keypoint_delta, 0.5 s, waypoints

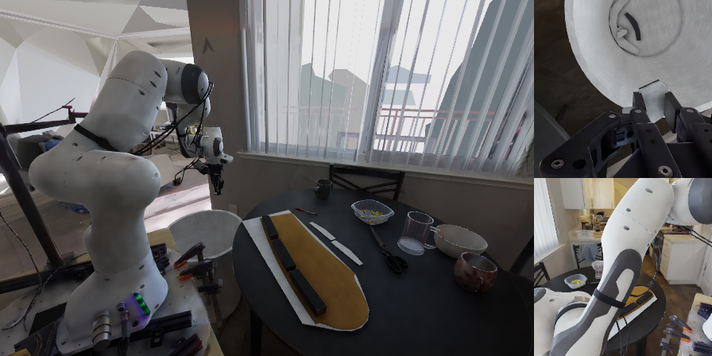R -261 519 1033, 0 100 -1, -56 1 83, 24. Camera 627, 0 39 92, 100 0 0

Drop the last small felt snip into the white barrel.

R516500490525500471475499534
